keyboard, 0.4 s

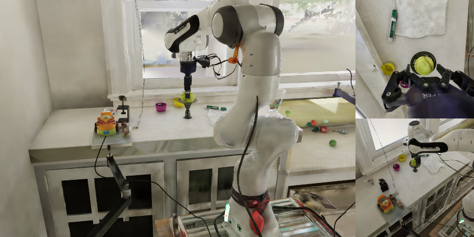R 48 412 1374, 0 100 1, -7 1 -100, 88. Camera 523, 0 36 93, 100 0 0

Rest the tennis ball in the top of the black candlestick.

> d1 r65
